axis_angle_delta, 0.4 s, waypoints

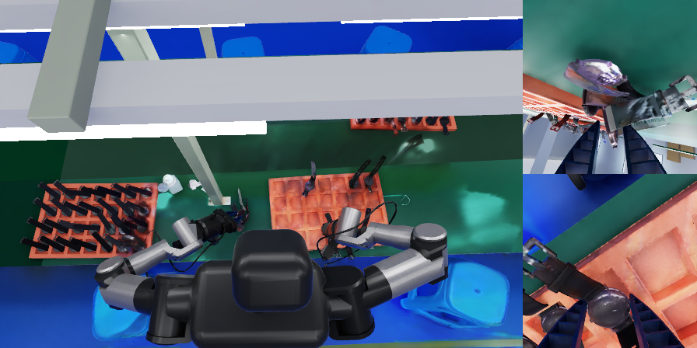R 221 -305 39, 2 0 -100, 52 85 1, 44. L 319 91 61, 42 -58 -70, 63 74 -24, 23. Camera 28 -13 1344, 35 0 -94, -2 -100 -1

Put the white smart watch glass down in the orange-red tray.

right rotation: 0.01 0.51 -0.86 0.5; gripper: 5.6
left rotation: 0.83 -0.55 0.11 0.1; gripper: 0.0
